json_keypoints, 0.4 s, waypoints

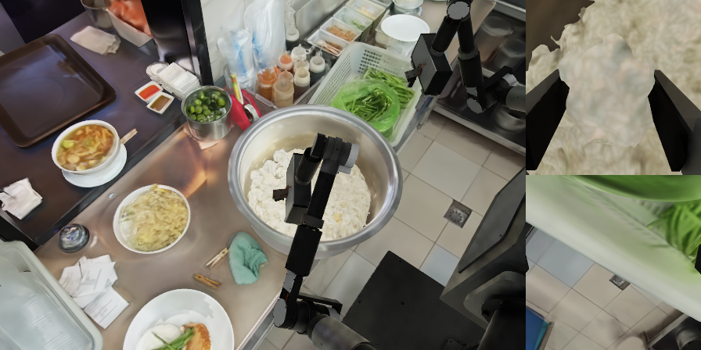R 396 -414 165, 3 2 -100, 67 -74 1, 82. L 479 109 92, 11 13 -99, 58 -81 -4, 34. Camera 228 522 1043, 33 -41 -85, -78 -62 0
{"right": {"points": [392.4, -415.6, 285.3, 361.8, -375.7, 165.0, 429.9, -451.4, 165.8]}, "left": {"points": [465.4, 92.9, 209.9, 494.7, 86.5, 90.5, 463.0, 130.7, 92.8]}}

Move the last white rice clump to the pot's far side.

{"right": {"points": [393.4, -414.6, 287.1, 363.1, -374.6, 166.8, 431.4, -450.2, 167.5]}, "left": {"points": [544.7, 39.7, 208.0, 563.7, 23.2, 87.6, 535.0, 69.0, 89.0]}}
